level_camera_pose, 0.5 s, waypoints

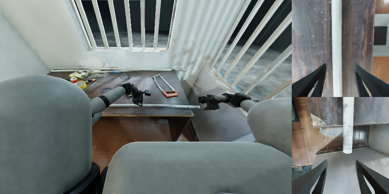R 452 563 447, -18 95 26, 6 -26 96, 52. L -37 570 487, 34 94 -1, -2 0 -100, 51. Base. Camera 622, 0 72 70, 100 0 0
R613641362482595526506474596052 L491642372534594499498500400051 B500500500

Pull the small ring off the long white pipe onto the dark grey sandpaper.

R614649367481595526506474596047 L492651373534594499498500400047
